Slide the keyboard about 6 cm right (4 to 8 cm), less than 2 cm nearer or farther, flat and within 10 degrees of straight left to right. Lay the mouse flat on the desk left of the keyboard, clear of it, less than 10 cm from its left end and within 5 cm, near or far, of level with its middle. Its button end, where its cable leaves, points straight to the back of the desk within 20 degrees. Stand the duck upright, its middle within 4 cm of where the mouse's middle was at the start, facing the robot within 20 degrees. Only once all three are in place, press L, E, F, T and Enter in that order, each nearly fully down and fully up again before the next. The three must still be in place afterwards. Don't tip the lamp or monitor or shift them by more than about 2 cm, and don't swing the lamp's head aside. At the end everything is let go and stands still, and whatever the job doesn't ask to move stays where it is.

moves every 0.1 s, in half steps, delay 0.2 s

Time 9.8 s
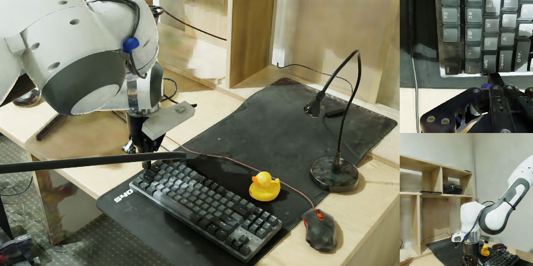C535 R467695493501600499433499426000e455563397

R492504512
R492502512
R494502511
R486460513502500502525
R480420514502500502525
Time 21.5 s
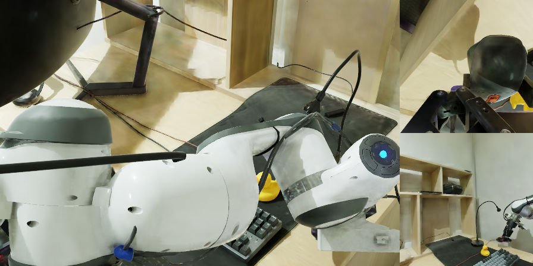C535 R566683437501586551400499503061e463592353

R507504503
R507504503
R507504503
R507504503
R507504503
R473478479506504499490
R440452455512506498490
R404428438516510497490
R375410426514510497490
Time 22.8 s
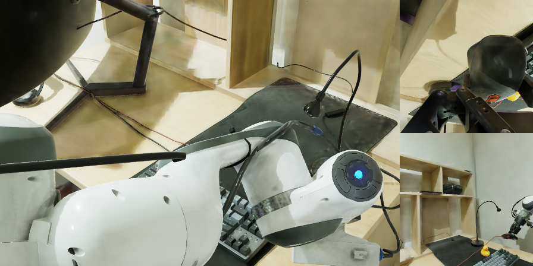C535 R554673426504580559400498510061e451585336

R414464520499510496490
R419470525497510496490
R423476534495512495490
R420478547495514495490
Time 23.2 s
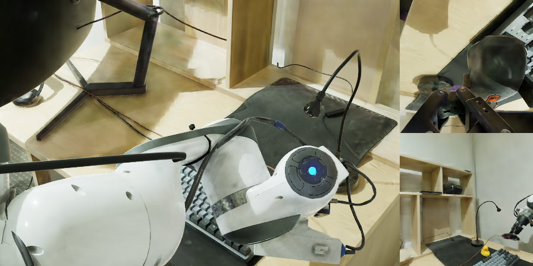C535 R542670429507578562401497514061e444580330

R433480540493512495490
R433482540491512494490
R435484540491514494490
R430486545490514492490
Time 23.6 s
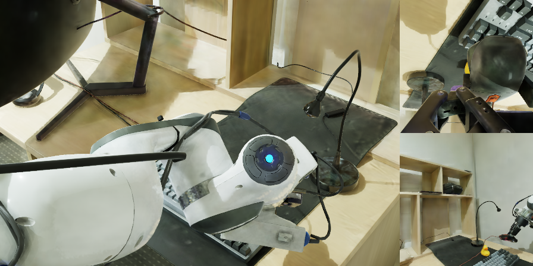C535 R532669436510577563402495520061e441574330

R442490534490510492490
R441492539488512492490
R441490543490512492490
R435490552490514492490
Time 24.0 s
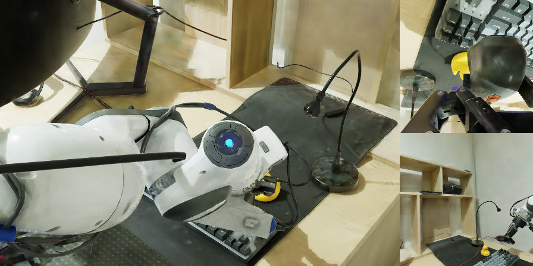C535 R522668444513577562404494527061e439567334

R446490544490510490490
R444490546488510490490
R443490548488512490490
R436490556490512492490
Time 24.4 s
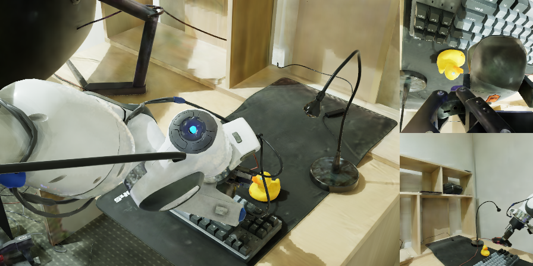C535 R512668452517577561406494534061e439558343

R448488545490510492490
R446488546490510492490
R446490548490510492490
R436492558490510492490
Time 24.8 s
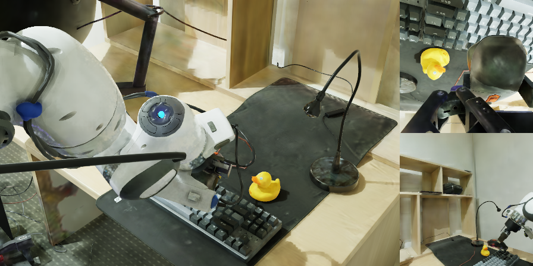C535 R503669460521578559408494540061e439550356

R447490550490508492490
R444488554490508492490
R444488554492508491490
R435492560493508493490
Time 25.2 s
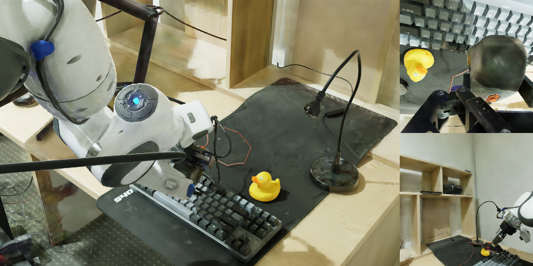C535 R495670468523579556411495544061e438544371

R443490550493504493490
R442492555493504495490
R440494557493504495490
R434500565495504495490
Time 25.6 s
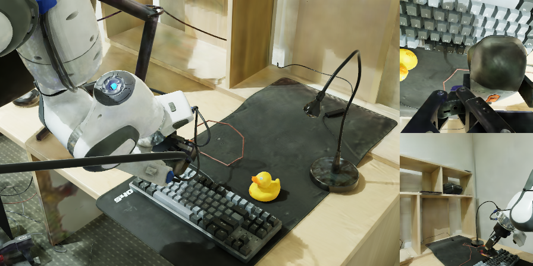C535 R488671477526581553413496548061e434540386

R438498556495500497490
R437498560495498497490
R439502559493498497490
R436506566493500497490
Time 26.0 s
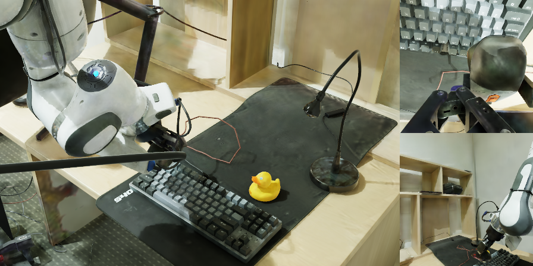C535 R481672485528582551415497552061e431539397

R443502561495496497490
R440504567495494497490
R442508567495496497490
R437514572493496497490
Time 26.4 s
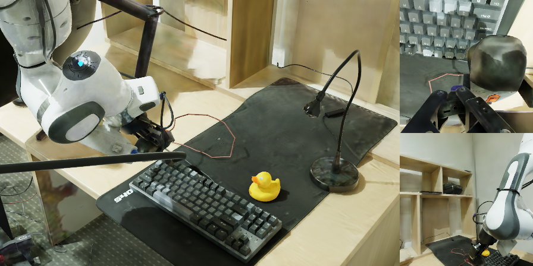C535 R472674494529583548416497555061e425539408

R444512565494494499490
R443536561494496501490
R450560553492500502490
R452582553491504504490
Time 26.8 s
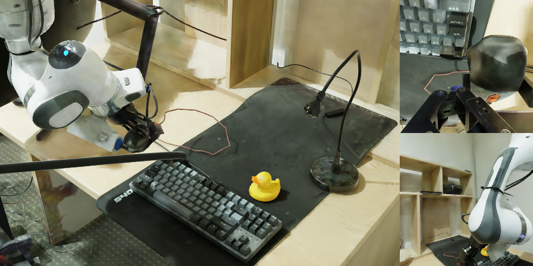C535 R465674501530583546418499557061e419539416

R462574544492500502490
R471576537494500501490
R484576524494502499490
R491574514494502499490
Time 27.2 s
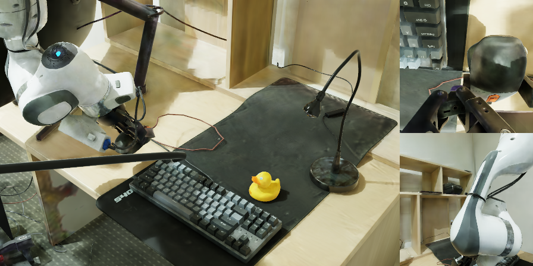C535 R459681507530585542421498561061e416543425

R489570515496502499490
R485560515
R483552516496500499490e495536544
R482540514e487526535
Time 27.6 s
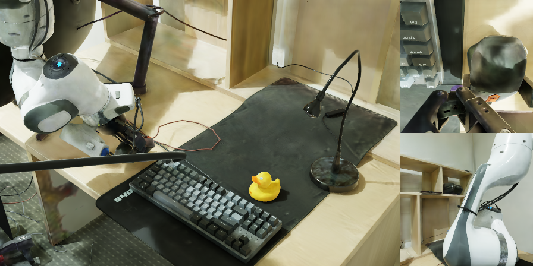C535 R459689508532586540423499564061e418549432

R482532514
R478530515
R480530512
R484534509
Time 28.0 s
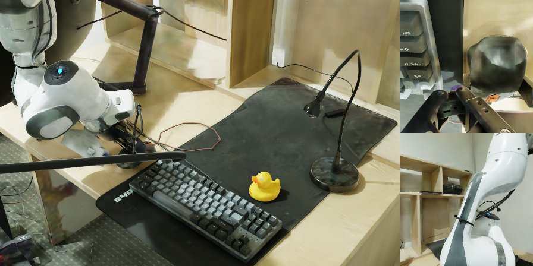C535 R459694509533586538425500566061e418553437

R484534509
R482530510
R482524510500494502490
R482520510500494502523
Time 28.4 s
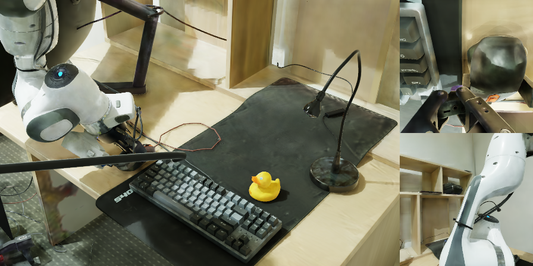C535 R459697509534587537425500566061e418555438

R482516510500494502523e494508511
R482514510500492502523e494506509
R479516508500492502516
R476516501498494502507
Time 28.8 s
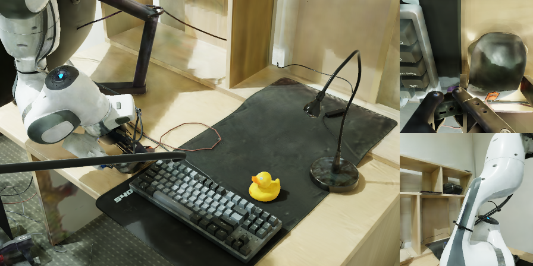C535 R459697509534586537425500567068e419556439

R481514496
R489508494
R495502497
hold
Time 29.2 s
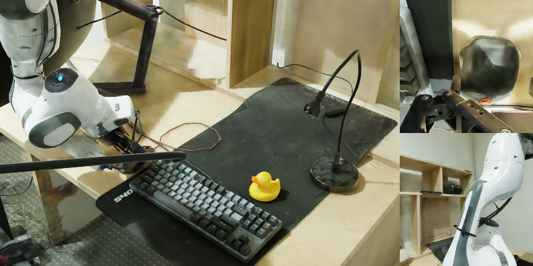C535 R457699511532586539424499564084e418557440

hold
hold
hold
hold
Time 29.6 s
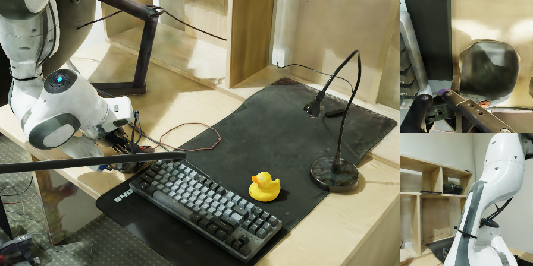C535 R457700510532587538423500564084e418556440

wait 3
R489468488
R481438477
R472394465
R468360455
R504362442500510500500
R541374432502516498500
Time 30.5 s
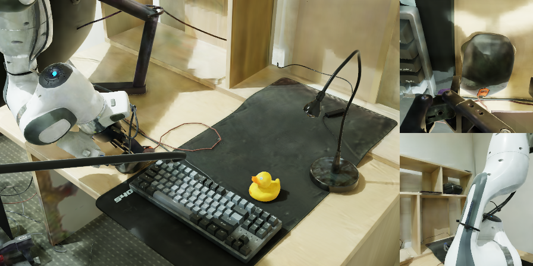C535 R456695509533586539423500564084e416553438

R570418433501518496495
R583462438499518496495
R587494446499518496500
R566508462498514498500
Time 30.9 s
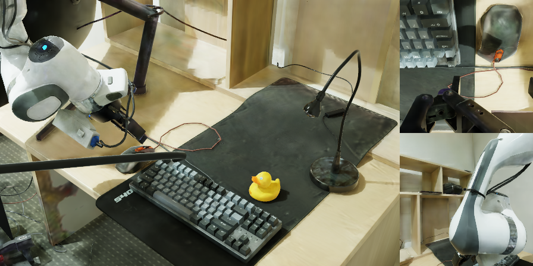C535 R460676503538584539429499571083e406540426

R571510467499516496500
R578510474501516496500
R591512473503520493500
R580512484503516493500
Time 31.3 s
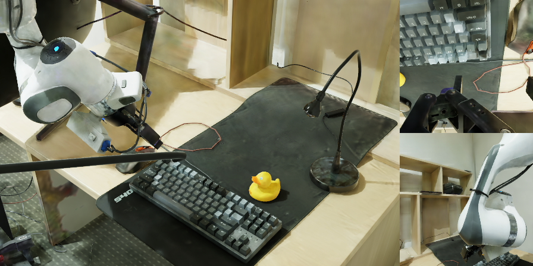C535 R472674494543583535437501577079e408539423

R585514485503518493500
R589514484505518493500
R598514482504520491500
R583514485505516493500e530528527
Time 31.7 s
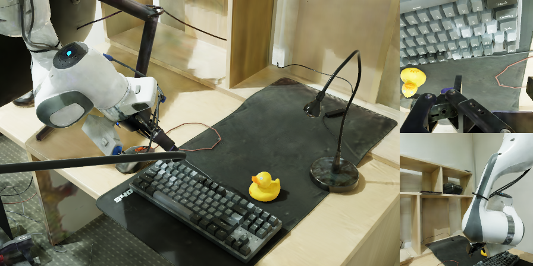C535 R483674489548582531444501583079e412541424

R587514484503518493493e528530529
R589514484502518491493
R594514483504520491495
R580514490502516491500
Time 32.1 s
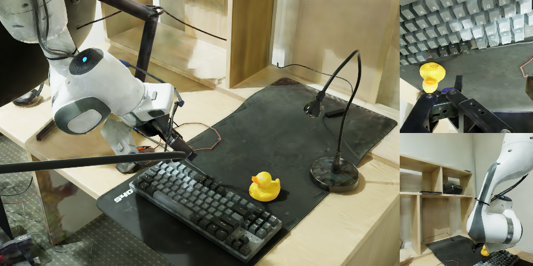C535 R495674485553580528453500588075e416543425

R584516483503516493500e534534526
R590516480503516493500
R595516475503516493500
R582516481501512494500
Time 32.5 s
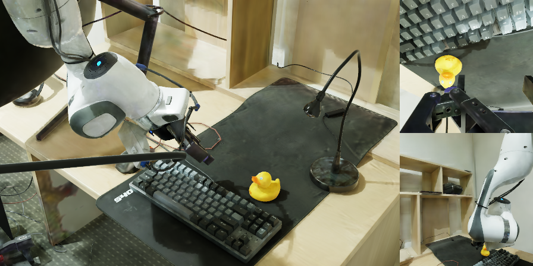C535 R504675482557578525460500591072e419545427

R574518483501508496500
R566520484
R560520484
R554518485
